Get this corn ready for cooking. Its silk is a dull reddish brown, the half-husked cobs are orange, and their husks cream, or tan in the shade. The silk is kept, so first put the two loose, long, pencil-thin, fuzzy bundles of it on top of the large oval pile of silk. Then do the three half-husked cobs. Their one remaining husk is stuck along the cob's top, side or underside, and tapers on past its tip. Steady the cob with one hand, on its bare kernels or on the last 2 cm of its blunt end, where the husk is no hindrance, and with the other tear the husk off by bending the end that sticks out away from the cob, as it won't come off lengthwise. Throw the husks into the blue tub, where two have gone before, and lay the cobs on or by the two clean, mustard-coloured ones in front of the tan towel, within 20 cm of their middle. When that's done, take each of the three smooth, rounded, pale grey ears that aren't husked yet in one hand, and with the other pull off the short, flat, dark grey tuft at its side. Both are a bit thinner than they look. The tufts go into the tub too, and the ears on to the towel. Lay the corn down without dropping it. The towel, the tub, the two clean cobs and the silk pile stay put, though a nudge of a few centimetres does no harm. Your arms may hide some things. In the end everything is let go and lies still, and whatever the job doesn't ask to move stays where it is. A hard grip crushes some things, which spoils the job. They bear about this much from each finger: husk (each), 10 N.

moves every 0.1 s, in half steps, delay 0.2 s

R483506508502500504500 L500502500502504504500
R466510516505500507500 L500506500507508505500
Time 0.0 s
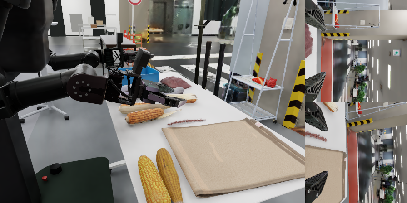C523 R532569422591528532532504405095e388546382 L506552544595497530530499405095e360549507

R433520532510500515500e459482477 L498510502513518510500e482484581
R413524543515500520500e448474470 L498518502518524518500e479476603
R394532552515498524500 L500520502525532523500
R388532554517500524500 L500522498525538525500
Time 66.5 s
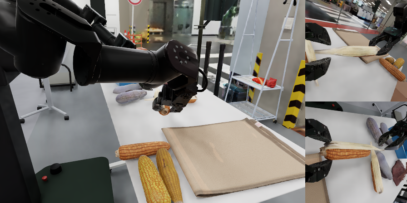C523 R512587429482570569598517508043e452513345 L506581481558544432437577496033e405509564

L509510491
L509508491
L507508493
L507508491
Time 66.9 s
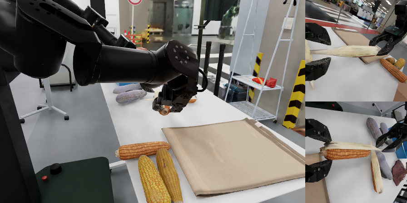C523 R512587429482570569598517508043e452513345 L508583479558544432437577496033e407510562

L505506495500500500495
L502502498500500500495
L500502502500500500494
L498502502500500500494
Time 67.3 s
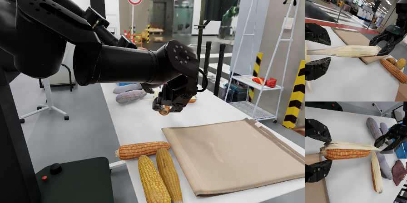C523 R512587429482570569598517508043e452513345 L509584477558544432437577496031e409511561

L500502500500500500494
L500500500500500500494
L498500500500500500494
L498500500500500500494
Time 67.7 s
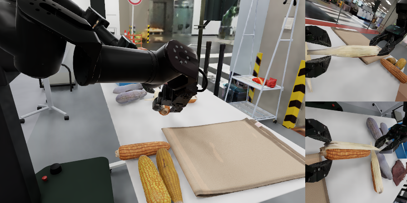C523 R512587429482570569598517508043e452513345 L509584478558544432437578496024e409511561

L500500500500500500494
L500500502500500500495
L500500502500500500495
hold
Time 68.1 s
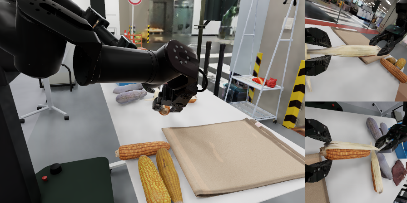C523 R512587429482570569598517508043e452513345 L509584477558544431437578496019e409511561

L500500500500500500507
hold
hold
hold
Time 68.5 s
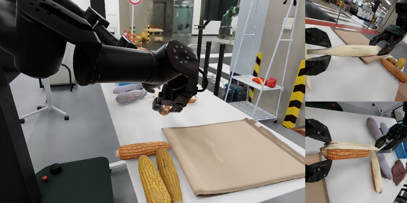C523 R512587429482570569598517508043e452513345 L509584477558544431437578496019e408511561

L486488500508490501500
L470474500516480502500
L457464493516478502500
R503504494 L454464486516480502500
R503504494 L456466483518480502500
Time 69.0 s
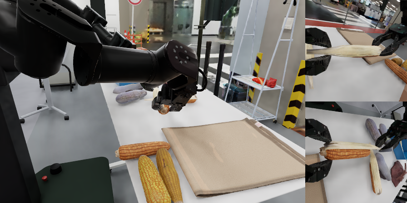C523 R511586430481569570598517509043e452513345 L506581478564549441437577496019e405509564

R503502494 L455468481518478502500
R501502496 L453470480517478504500
L452466470515482504500
R497498504 L464474484508490501500
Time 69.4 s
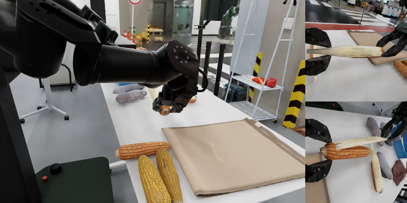C523 R512587429482570569598517508043e452513345 L499575478573557462437578496019e402509565

R499498504 L475486497
R499498504 L486496518
L490496515
L491496511
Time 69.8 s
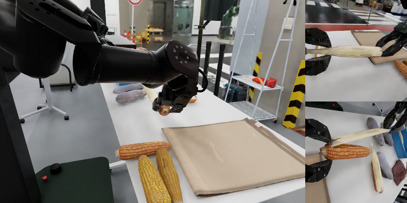C523 R512587429482570569598517508043e452513345 L493570477574559470437577495019e405511563

L491496511
L491494511
L493494511502500500500
L497496504
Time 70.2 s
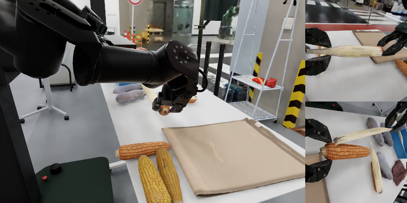C523 R512587429482570569598517508043e452513345 L491570480574560470436577495019e402509565

hold
hold
hold
R495500495498506496490 L492494517
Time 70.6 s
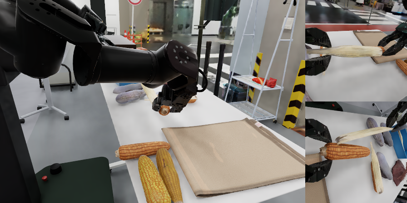C523 R512587429482570569598517508043e452513344 L491569481575560470437577496019e400508566

R491502489495512495490 L484490534
R475506475491522489490 L472490568496492502500
R466506468488532485490 L462490587490486503500
R448506458486536484490 L459500610479474507500
R442508457484540482490 L458510616471464510500
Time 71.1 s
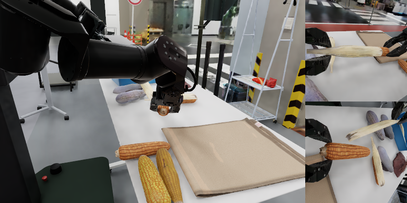C523 R510587427497573568599510494043e447508338 L487567490575560471436577492019e391502571

R436510454481542480490 L461514624469458512500
R434512456481542480490 L459518622469458512500
R434512456482542482490 L459518626471458510500
R434512458484540484490 L457520626471458512500
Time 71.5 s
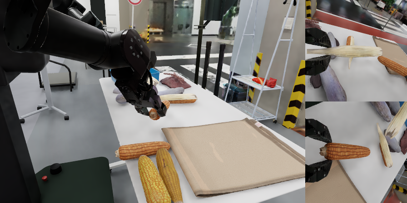C523 R503587419530578556592492461043e438492327 L478569512577559477437566460019e371490575

R434510458484540482490 L457520624469458512500
R432512458484542482490 L457520624469458512500
R433512464486544484490 L455524624469458512500
R435512466488544483490 L453522625469458512500
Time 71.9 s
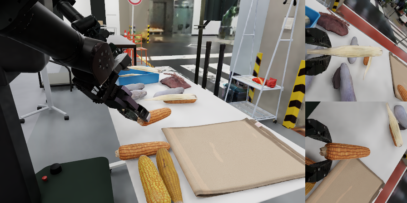C523 R493588409557576531572472436043e436486325 L470572536578561486449548429019e358478574

R437512465488544481490 L451524625469458512500e483462492
R437514463486544482490 L453522625469458512500e491466495
R442532469488540485490 L453522623469460514500
R452550472490536487490e395598545 L453520625471460512500
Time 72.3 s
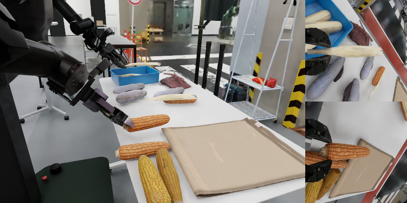C523 R483589400575567501542455421043e425502326 L461576560576565493471525408019e353471573

R467564480493522493490e412570541 L463532605477466509500
R480568486496510500490 L466548587481472508500
R495548491 L483554544488484503500
R498532496 L494554519496494502500
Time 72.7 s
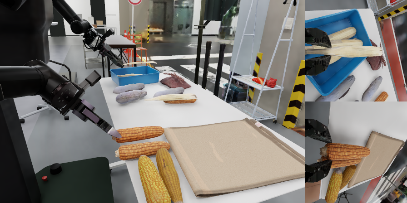C523 R475598396578560483521449417043e408519333 L453581582572570499495503400019e352469572

R500514498500500498514e473510511 L496544499
R500504498500500498512e471506508 L496528500
R498502496498500500509 L496514502500500500524
L498506500500500500524
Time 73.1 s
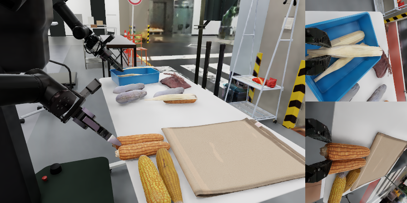C523 R475603395578559482521448417047e405522336 L452590586571571500500500400019e355475574

L498502500500500500519
L498504498500500500508
L498504498
L498504498
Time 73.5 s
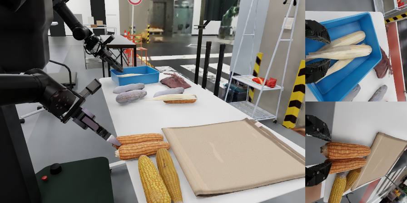C523 R475603395578560482521448417053e403522336 L452591586571570500500500400041e356476574

hold
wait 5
R492484501 L500480500
R484468504 L500462500
R490444515507490505500 L510426497
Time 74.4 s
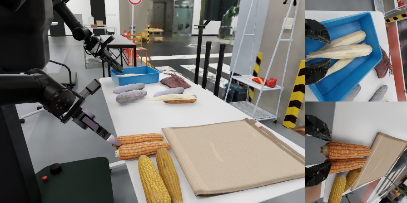C523 R475603395578559482521447418053e403521336 L451591586571571500500500400042e355475574

R499430524510478513500e519442457 L517402488
R528436531512466517500e552420449 L545410454505498495500
R544450533516460518500 L565432423509498495500
R562456529516458516500 L579460393505500495500
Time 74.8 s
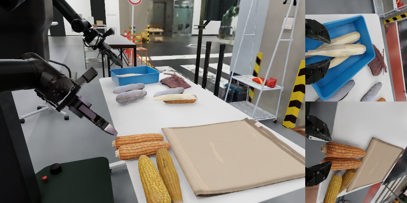C523 R472594399574567493534454418053e408512330 L452578584570571502501501400042e351468572

R560464529514456518500 L584474395508500497500
R562466529514456518500 L585488387508500497512
R560470527512456519500 L585490389507500495512
R561474517510454517500 L581498389505500495510
